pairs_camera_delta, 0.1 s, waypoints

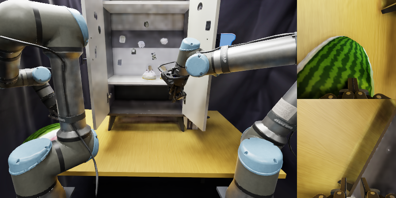R 127 -1 890, -17 72 67, -47 -66 59, 24. L -466 129 950, 45 84 30, 89 -43 -11, 0. Camera 532, 1 -96 -28

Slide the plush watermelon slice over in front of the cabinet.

R: position x=+16 y=+49 z=-40 rotation rx=-8.2 ry=+4.9 rz=+13.5 grip=+1 | L: position x=-11 y=+13 z=-41 rotation rx=-1.1 ry=+0.4 rz=+0.2 grip=-1
